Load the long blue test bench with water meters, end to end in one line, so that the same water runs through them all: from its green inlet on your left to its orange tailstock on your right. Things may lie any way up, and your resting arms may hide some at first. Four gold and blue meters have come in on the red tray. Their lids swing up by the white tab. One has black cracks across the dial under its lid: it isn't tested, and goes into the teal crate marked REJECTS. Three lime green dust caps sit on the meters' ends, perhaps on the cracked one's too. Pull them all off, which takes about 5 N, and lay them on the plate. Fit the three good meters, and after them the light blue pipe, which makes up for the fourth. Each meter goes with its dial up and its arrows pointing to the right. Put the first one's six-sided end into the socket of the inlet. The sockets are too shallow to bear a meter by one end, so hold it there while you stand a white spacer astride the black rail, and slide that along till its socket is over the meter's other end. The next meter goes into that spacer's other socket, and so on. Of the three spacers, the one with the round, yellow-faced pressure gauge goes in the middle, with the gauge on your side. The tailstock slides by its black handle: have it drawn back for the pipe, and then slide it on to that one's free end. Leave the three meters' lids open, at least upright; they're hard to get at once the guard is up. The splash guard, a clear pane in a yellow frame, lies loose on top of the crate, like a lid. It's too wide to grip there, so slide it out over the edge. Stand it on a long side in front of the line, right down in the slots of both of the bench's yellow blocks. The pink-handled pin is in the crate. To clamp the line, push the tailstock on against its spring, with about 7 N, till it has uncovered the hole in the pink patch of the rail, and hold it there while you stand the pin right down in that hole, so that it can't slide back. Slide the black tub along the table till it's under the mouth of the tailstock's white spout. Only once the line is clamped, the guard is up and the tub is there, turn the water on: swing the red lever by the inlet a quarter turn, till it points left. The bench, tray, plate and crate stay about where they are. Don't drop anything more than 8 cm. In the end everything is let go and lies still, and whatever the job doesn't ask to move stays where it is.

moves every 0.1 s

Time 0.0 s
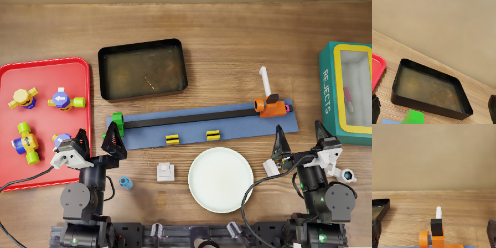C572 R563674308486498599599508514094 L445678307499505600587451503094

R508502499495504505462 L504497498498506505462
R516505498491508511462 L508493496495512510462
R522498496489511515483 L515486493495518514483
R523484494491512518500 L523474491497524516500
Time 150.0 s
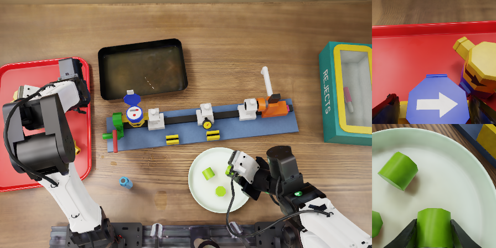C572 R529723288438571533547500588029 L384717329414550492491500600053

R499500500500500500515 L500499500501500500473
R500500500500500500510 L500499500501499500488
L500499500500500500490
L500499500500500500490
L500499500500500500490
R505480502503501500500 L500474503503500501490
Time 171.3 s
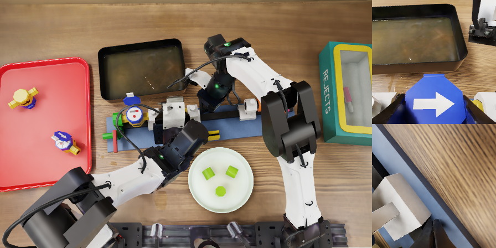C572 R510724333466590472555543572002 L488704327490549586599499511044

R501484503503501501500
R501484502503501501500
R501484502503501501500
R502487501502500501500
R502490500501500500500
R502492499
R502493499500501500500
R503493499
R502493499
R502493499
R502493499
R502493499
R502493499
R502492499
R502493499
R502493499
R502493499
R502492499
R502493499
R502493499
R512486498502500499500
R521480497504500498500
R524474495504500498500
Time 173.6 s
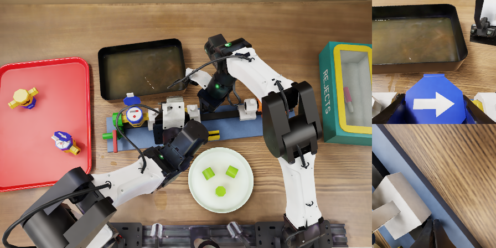C572 R510723332466590473556543571002 L488703327490549586599499512044

R526469494504499498500
R521476499505499498500
R514483514510499500500
R510490513508499499500
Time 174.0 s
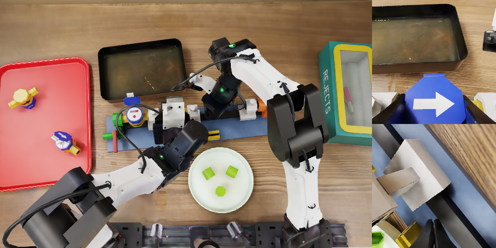C572 R513720326468589467556546569002 L488703327490549586599499512044

R507496511507499498500
R506501509505499498500
R506501510505500497500
R506501515506500498500
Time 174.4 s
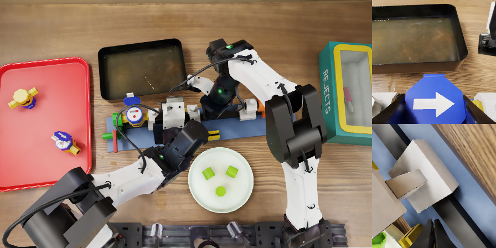C572 R512721325469589466555546570002 L488703327490549586599499512044

R506501520507501498500
R505499523508501499500
R504496525509501499500
R503497525509502500500
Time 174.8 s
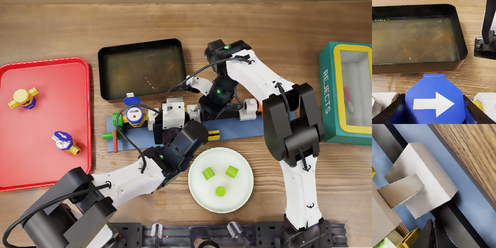C572 R511722325470589465554546570002 L488703327490549586599499512044

R502499524508502500500
R501501523508502501500
R501503523508502501500
R504502521508502500500
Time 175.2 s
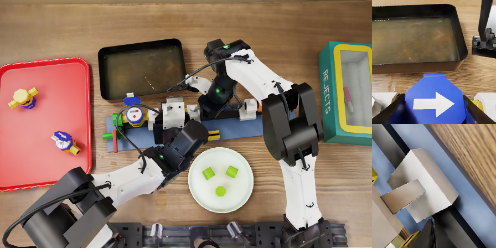C572 R511722326468588465554547569002 L488703327490549586599499512044

R504502521508501500500
R504502520508501500500
R504502521508501500500
R504502520508501500500
R504502520508501500500
R504502520507501499500
R504502520507501499500
R504502520507501500500
R507502513505501498500
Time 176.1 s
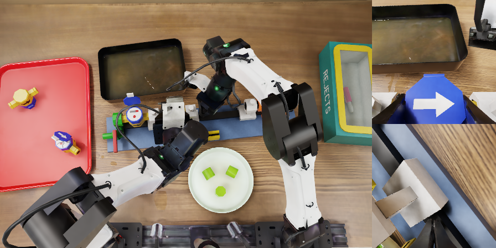C572 R509722329466589469554545571002 L488703327490549586599499512044

R508502507503501497500
R508502505502501497500
R508502505502501497500
R507502504
R507502504
R507502504
R507502504
R507502503
R507502504
R507502503
R507502503
R507502503
R507502503
R511500505
R515498507502501498500
R517496508502501498500
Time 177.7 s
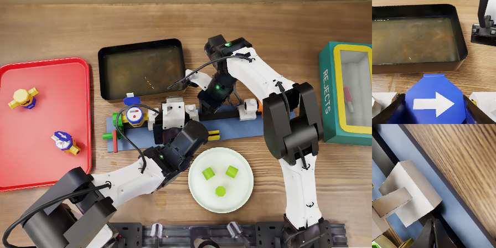C572 R510722331465589470555545571002 L488703327490549586599499512044

R518495506
R513495503
R506494500
R504479502503498501500
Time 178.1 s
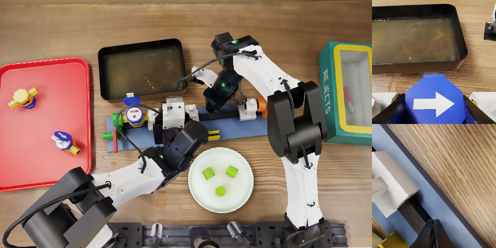C572 R515723333468591473557541571002 L488703327490549586599499512044

R505464505504498503500
R507451510507499504500
R506451512508499505500
R506444510510497507500
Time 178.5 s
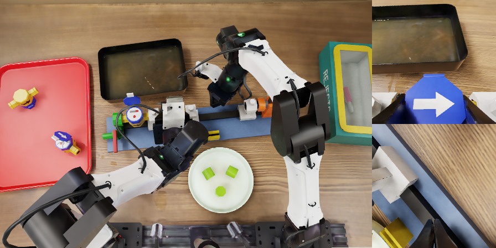C572 R518717335469591473557541571002 L488703327490549586599499512044

R506437508512495509500
R507431507513493511500
R504438506512494511500
R512446500513491512534
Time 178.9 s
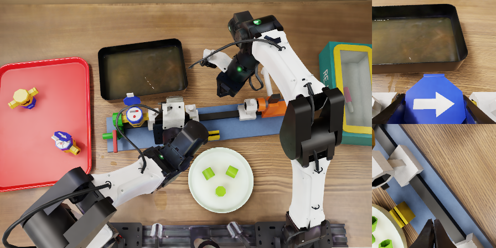C572 R521706338466592479553537576002 L488703327490549586599499512044

R521452493513488513534
R521459489511488512515
R526462487512486512500
R528466485513484513500
